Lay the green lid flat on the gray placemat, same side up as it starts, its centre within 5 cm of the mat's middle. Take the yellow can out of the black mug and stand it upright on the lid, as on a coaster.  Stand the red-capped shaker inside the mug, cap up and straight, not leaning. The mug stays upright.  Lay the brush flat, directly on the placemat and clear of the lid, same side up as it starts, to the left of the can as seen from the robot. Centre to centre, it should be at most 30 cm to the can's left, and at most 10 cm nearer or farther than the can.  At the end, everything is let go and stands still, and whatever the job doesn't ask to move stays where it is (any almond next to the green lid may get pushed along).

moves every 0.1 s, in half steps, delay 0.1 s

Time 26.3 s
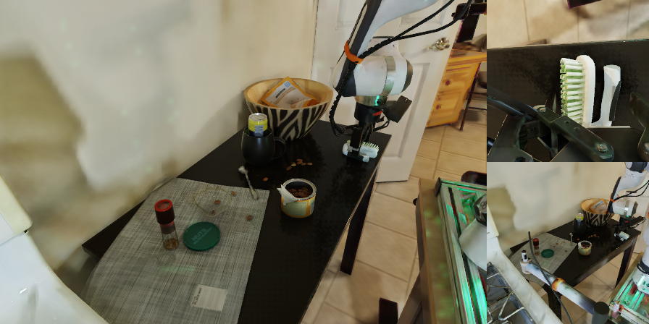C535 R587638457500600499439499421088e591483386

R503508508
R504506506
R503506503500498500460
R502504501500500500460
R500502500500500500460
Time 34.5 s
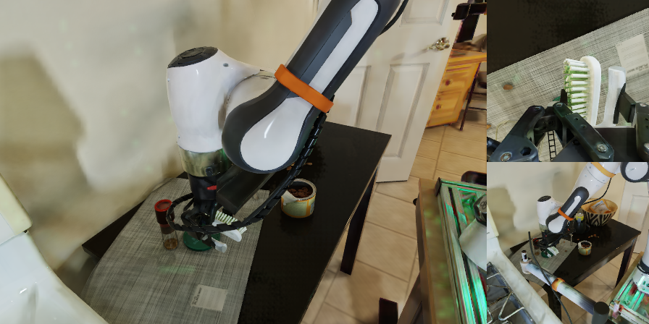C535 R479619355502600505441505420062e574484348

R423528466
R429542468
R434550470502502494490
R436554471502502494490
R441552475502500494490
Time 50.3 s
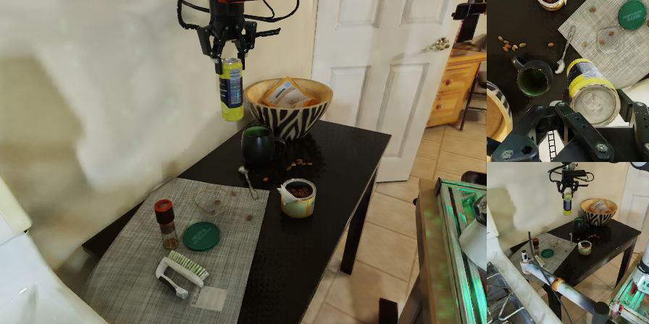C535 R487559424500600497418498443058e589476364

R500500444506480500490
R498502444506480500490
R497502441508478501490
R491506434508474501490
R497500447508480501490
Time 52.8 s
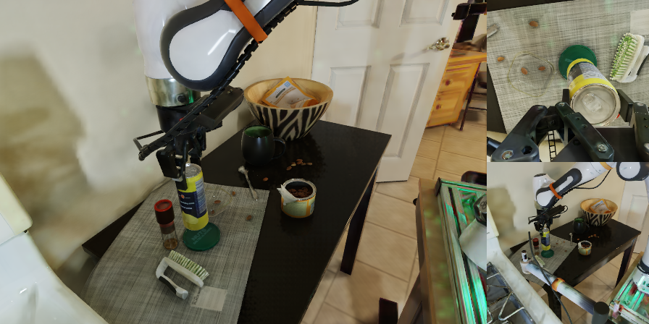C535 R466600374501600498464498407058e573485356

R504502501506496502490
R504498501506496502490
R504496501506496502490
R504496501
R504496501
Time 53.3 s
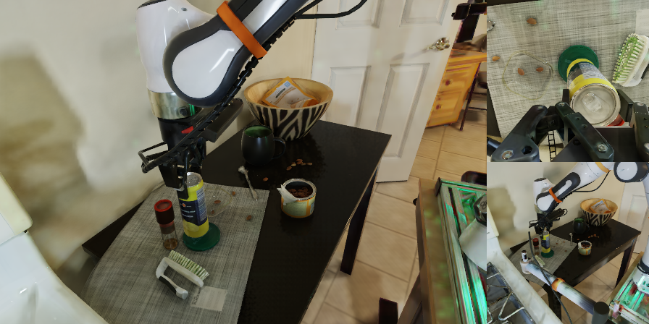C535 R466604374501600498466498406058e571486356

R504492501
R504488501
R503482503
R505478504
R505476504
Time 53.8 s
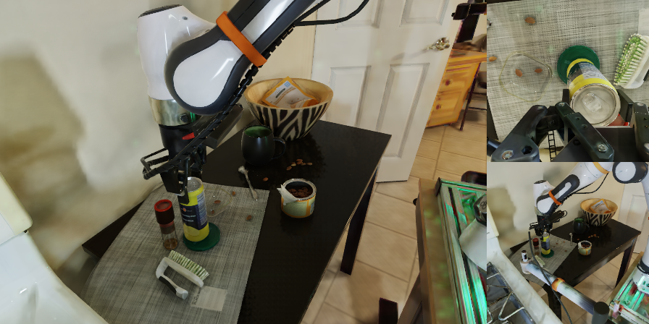C535 R466607373501600498466499406058e570487355

R505476504
R505476504
R505476504
R507478503
R507482503
R510490502
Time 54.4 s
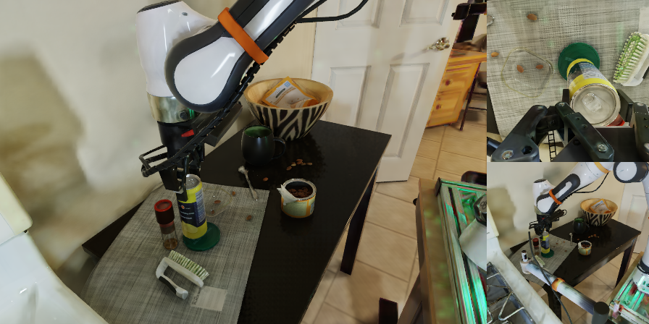C535 R465605374500600500467500405058e571486355

R510496502
R508500501
R504502500
hold
hold
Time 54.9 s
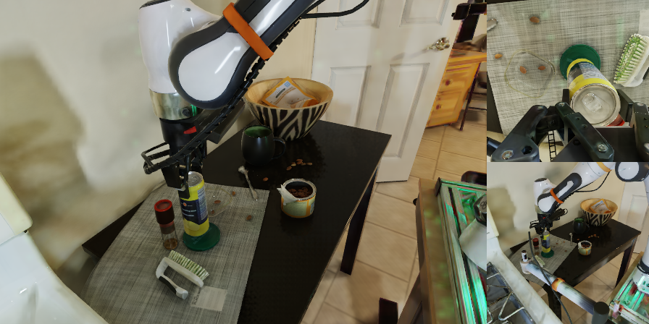C535 R466604374500600500467500406058e572485355

hold
R503506499499500497490
R506510496
R508514495500500496490
R506514496
R503518497
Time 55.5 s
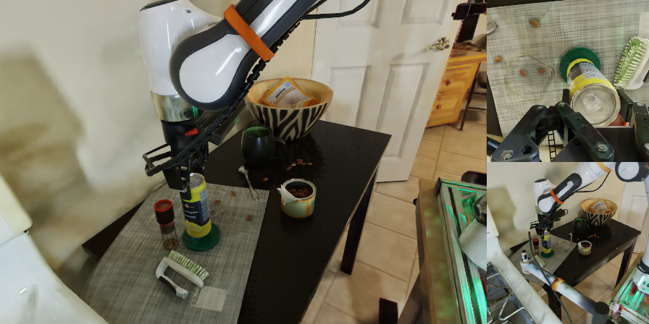C535 R468605373501600500466501406058e572485355

R501522498
R498520499
R494518500
R491514501
R489512502
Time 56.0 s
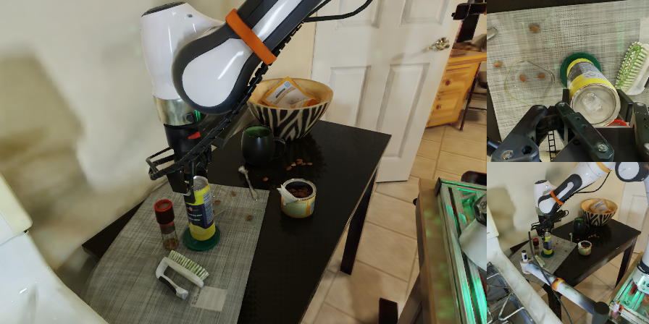C535 R469606373502600500466501406058e572485355

R489512502
R489512502
R489512502
R487508501
R487504501
R489500502
R491500501
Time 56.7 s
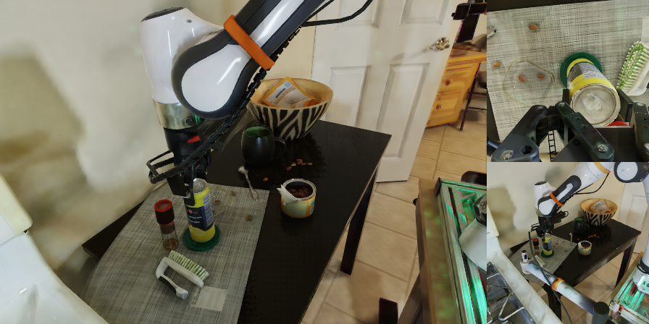C535 R468608373502600500467501406058e571486355

R496500500
hold
hold
hold
hold
R503498499500500500522
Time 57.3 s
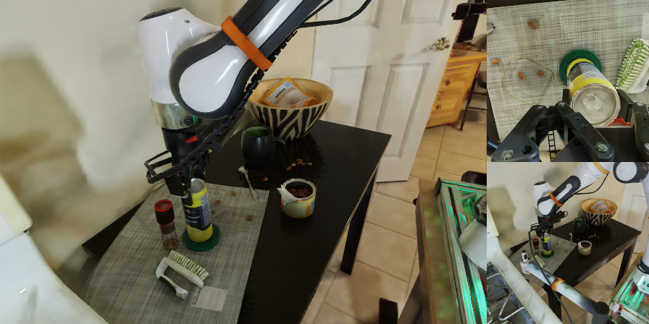C535 R467608373502600500467501406058e571486355

R503498499500500500522
R503498499500500500522
R504502500500500500514
R507504498499500497505
R507504498
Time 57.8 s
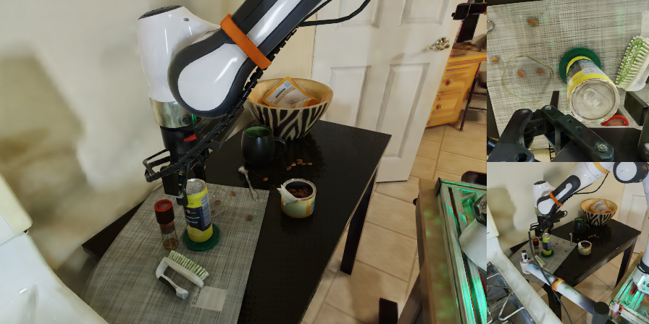C535 R467607373501600500467501406080e571486355

R507504498
R507504498
R507504498
R507504498
R507504498
R504502500
R503468499
R500436500
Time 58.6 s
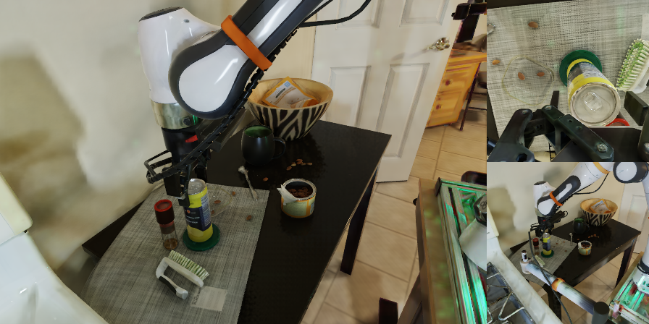C535 R468608373502600500467501406080e571486355

R481396495499488502484
R461366491499474502484
R437384484501462503488
R421416482501456503500
R424456485501462503500
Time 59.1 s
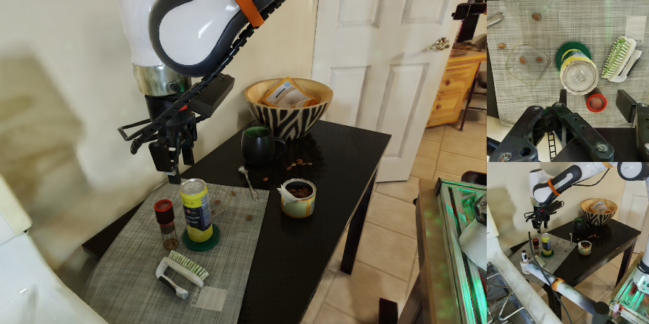C535 R463590371502600500477500403063e573484355

R433514491502462501500
R439556498502462501500
R446578500500462500500
R454564503502470501500
R459554506501478503500
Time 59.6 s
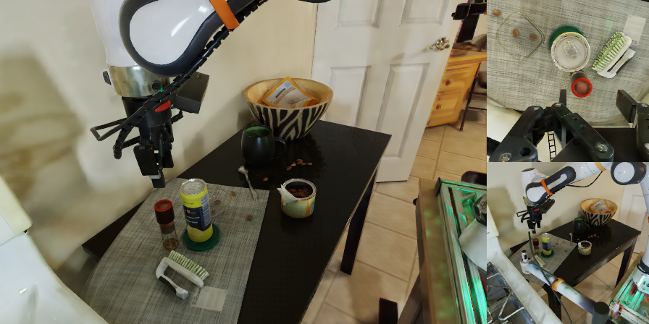C535 R455593368503600499498499400064e568489355

R466544506502484505500
R470538505502488507500
R472534506502490507500
R474530505502490507500
R477526504502490505500
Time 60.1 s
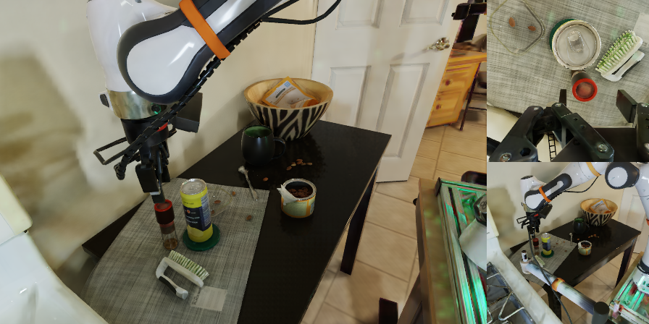C535 R453601368503600499505499400064e563493355

R479524505502492505500
R479522505502492505500
R479522505502492505500
R479520505502492507500
R481514505502492507500
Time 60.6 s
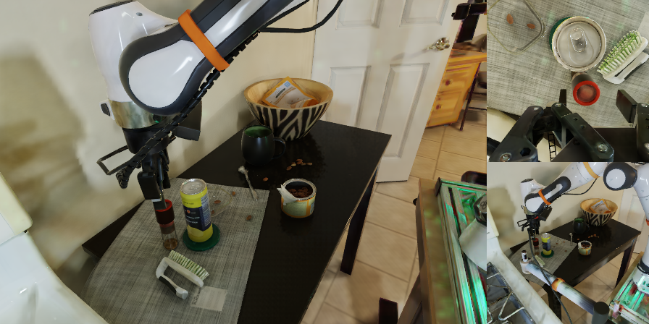C535 R452605368503600500507499400064e562494356

R481510505502494505500
R483506504500494504500
R483504504500494504500
R483504504500494504500
R483504504502494505500
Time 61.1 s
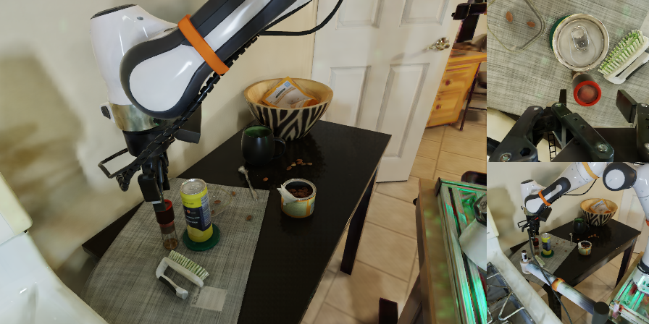C535 R452606368503600499508499400064e561495356

R484504502502496505500
R489504502
R493502502
R495500502
hold
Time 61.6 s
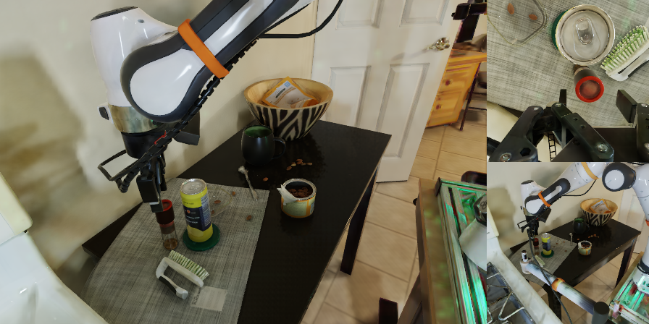C535 R450606368500600500510500400064e561496356

hold
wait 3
R505512498
R508522497
R510528497
R510524497
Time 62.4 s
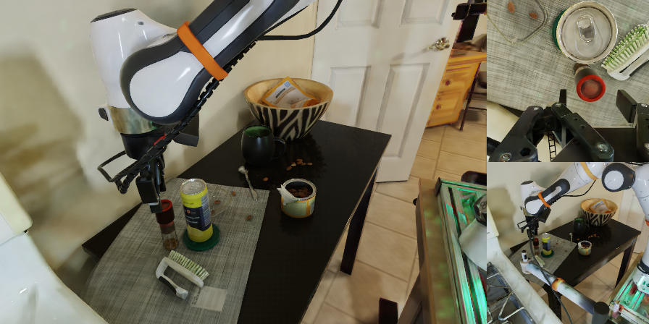C535 R450607368500600500510500400064e560496356

R510522497
R510518497
R510518495
R510520495
R510518495
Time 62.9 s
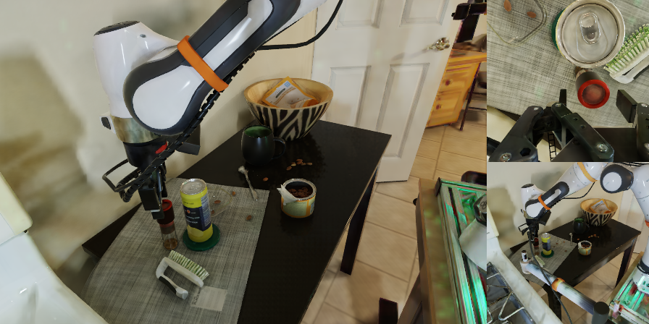C535 R450612368500600500510500400064e559498356

R510514497
R510508497
R510504497
R510500497
R510500497500500500460
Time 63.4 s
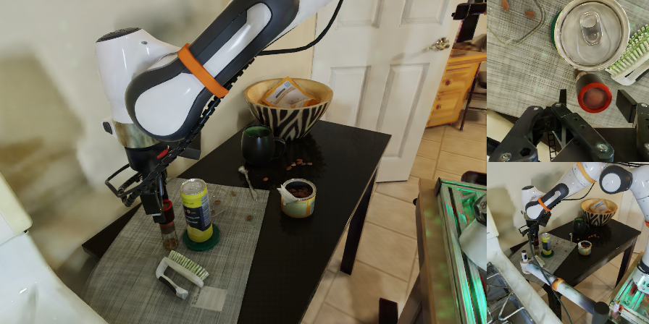C535 R450613368500600500510500400064e559498356

R510500497498500499460
R508498497498500499460
R507496498500500500465
R505494498500500500475
R505494498500500500477
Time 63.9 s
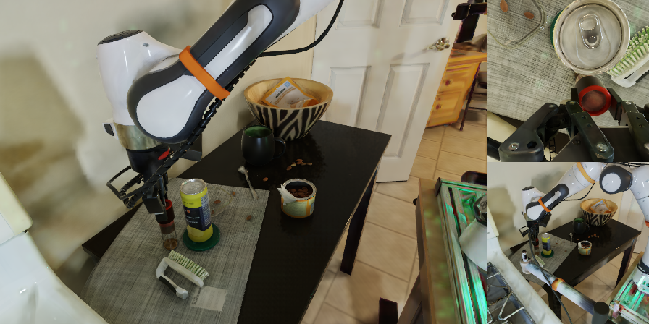C535 R450614368500600500510500401039e559498356

R505494498500500500477
R503494499500500500477
R502496501
hold
hold
